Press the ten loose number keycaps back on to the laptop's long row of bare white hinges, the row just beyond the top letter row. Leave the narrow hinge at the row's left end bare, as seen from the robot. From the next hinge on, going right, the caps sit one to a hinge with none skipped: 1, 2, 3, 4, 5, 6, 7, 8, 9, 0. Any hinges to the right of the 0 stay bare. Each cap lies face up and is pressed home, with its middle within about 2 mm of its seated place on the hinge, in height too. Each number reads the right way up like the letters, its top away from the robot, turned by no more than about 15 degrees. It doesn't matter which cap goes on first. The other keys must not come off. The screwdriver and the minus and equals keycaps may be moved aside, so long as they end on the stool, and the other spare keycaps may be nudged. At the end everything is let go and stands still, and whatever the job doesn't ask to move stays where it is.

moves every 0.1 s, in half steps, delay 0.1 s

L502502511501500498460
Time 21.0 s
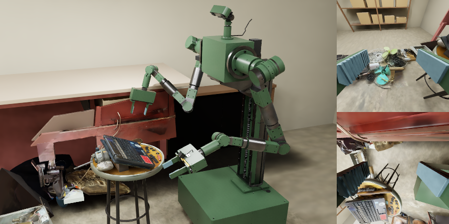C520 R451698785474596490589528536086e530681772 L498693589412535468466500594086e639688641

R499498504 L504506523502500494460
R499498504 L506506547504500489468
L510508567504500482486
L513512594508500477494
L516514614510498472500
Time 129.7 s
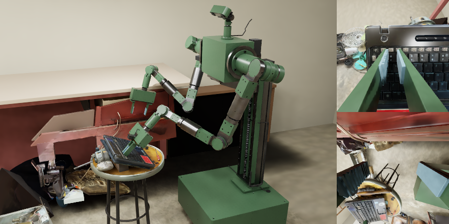C520 R451698785474596490589528536086e531681772 L445704652435572475462498592015e562680635

hold
L500500500499500502517
L500500500499500502517
L503492503502500501508
L504484506
L519472513
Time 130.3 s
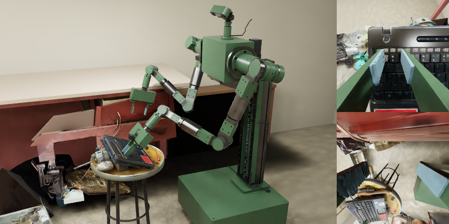C520 R451698785474596490589528536086e531681772 L445703652435571475461497592030e562681634

L530464517499502502500
L543486533501506504500
L555508543500506506500
L571522556500508506500
L582530566499510508500e600540542
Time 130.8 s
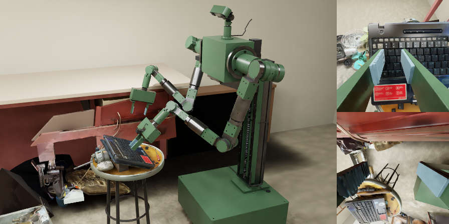C520 R451698785474596490589528536086e531681772 L458699662430568478466496594030e573685637

L586536569501510509500e616538555
L589540572501508509500
L573554556500506506500
L553564542501506504500e594512534
L528566523e580506544
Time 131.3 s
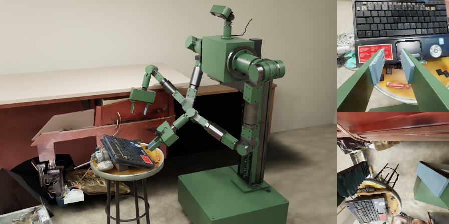C520 R451698785474596490589528536086e531681772 L476709677423562483473493596030e595692644

L515568512
L504544501
L502526501e524498521
L500512500e522498523
L500504500
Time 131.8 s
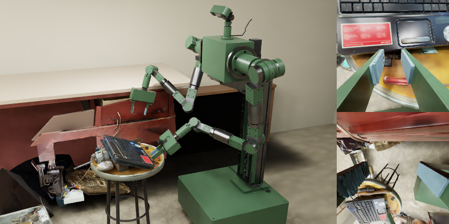C520 R451698785474596490589528536086e531681772 L479722679423562484474493596030e605692650

hold
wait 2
L494502504499502502500
L490504511
L491508507
L497512503e508498518
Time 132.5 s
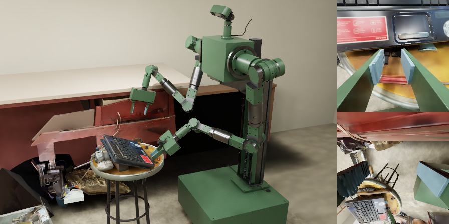C520 R451698785474596490589528536086e531681772 L478723680423562484475493596030e606692652

L500512500e514498520
L500512500
L502508505
L503500510
L507500517
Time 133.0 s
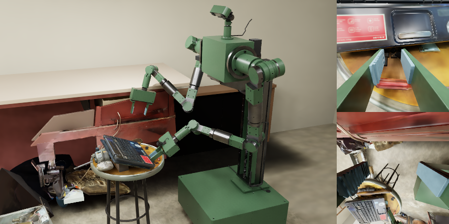C520 R451698785474596490589528536086e531681772 L476724681422561484475493597030e607691654

L510502525
L508502520
L504500512e510496520
L502490507e508496520
L503482503
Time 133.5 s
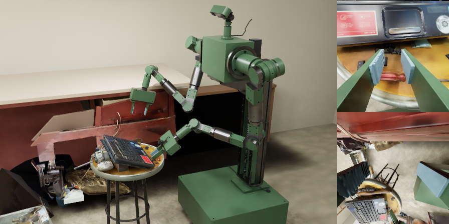C520 R451698785474596490589528536086e531681772 L478724685422561484475493597030e607691658

L501484498502500494500
L499488496503500486500
L500496489505502468500
L500504483507502451500
L498504482509500446500
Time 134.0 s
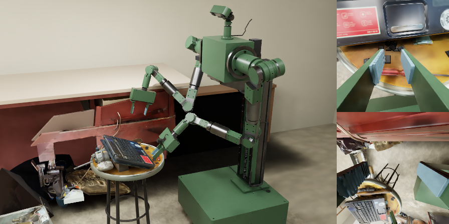C520 R451698785474596490589528536086e531681772 L480723684436575487475496597030e601689662

L497502480509500446500e372474494
L494498487507500462500e395482466
L494496487502502477500
L498500495500502489500
L496498499e491500490
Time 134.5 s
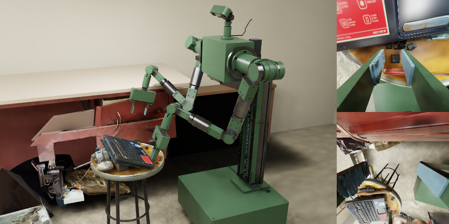C520 R451698785474596490589528536086e531681772 L479724679467594491475500597030e579684662

Le496502488
hold
hold
hold
L501504504
L504510508502498501500
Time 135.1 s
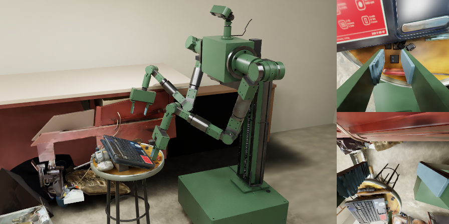C520 R451698785474596490589528536086e531681772 L479724680467594492475500597030e577684661

L502512505e491506465
L501512503e484506451
L501510498
L501508498
L500504500e492500482
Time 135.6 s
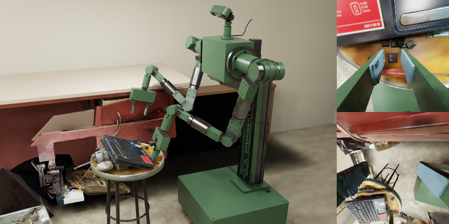C520 R451698785474596490589528536086e531681772 L480727681467594492474499597030e576685656

Le491500484
hold
hold
hold
L500502500500500500478
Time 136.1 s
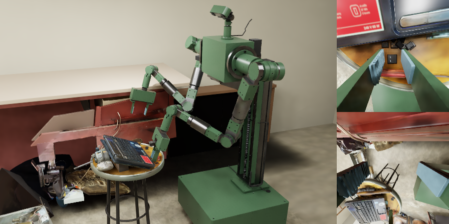C520 R451698785474596490589528536086e531681772 L479727681466594492474499597031e575685654

L500500500500500500478
L500500500500500500492
L500500500500500500494
L500500500500500500494
L500500500500500500494
L500490500
L500480500
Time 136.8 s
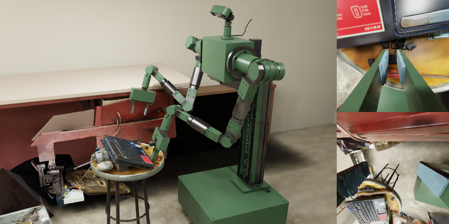C520 R451698785474596490589528536086e531681772 L479726681466594492474499597015e574685653

L498456499
L497436497e468490488
L483426483498498506490e462488476
L469418469495496513490
L450432446494494521490
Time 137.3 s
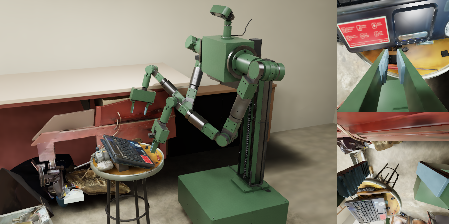C520 R451698785474596490589528536086e531681772 L478712679464593491474499596015e569683651

L431448426492492527490
L422454416491490531490
L421456412490488533490
L431462422492490529490
L439468433491492524490e489494454
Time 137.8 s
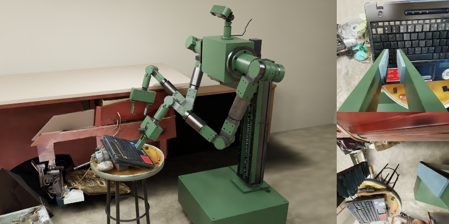C520 R451698785474596490589528536086e531681772 L459699659442579481465498594015e565682640

L450490450494494517490
L459512462496498511490
L474520478
L488520491
L494510498
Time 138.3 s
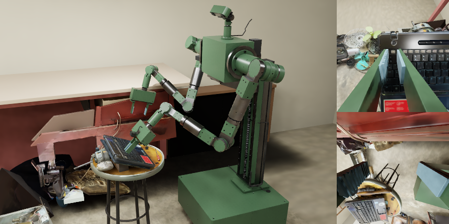C520 R451698785474596490589528536086e531681772 L448699648434571476462497593015e564681632

hold
hold
hold
L499506497
L497512497
L496512499
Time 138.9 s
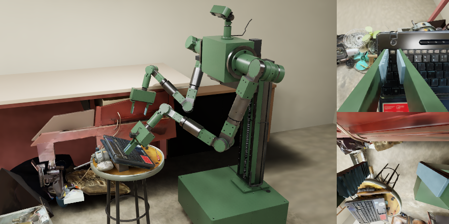C520 R451698785474596490589528536086e531681772 L447700648434571476463497593015e564681632

L496512499
L496510499
L496510499
L496510499
L496508499
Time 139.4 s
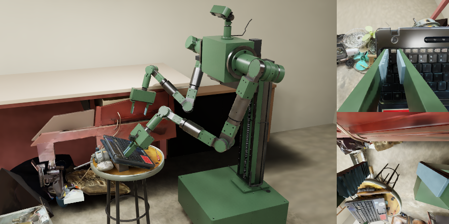C520 R451698785474596490589528536086e531681772 L446704648434571475462497593015e564681632

L498504499
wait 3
L499500502500498500514
L499500502500498500511
L501492503
L502484505
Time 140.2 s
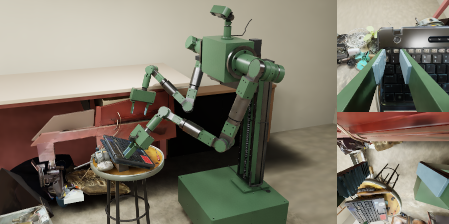C520 R451698785474596490589528536086e531681772 L446703647434571474461498592025e564681632

L517466512
L527454518501502498500
L531468539504500495500
L531486556505500493500
L531502573504502489500
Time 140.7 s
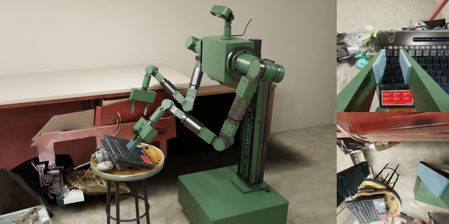C520 R451698785474596490589528536086e531681772 L452696653436573476462497592025e564681637

L532516582505500487500
L527518572505500491500
L523514559503500492500
L515508540502500494500
L508504524501500496500
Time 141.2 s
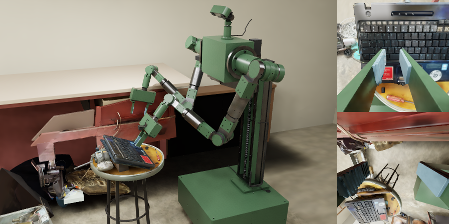C520 R451698785474596490589528536086e531681772 L459699671443579479462497592025e563681648

L505502510
Le495498492
Le495498490
hold
hold
